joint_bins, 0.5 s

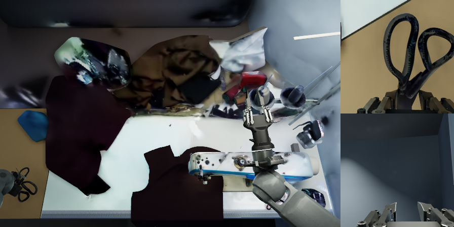R joints 34 0 -79 131 72 21 38, 558 -275 556, 96 14 24, 14 -99 0, 32. L joints 124 -1 -61 -80 38 -19 42, 335 717 78, 15 29 -94, -88 47 0, 33. Camera 153 -5 1297, 40 0 -91, 1 -100 0

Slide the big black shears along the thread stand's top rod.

128 128 128 128 128 128 128 90 128 128 128 128 128 128 128 0
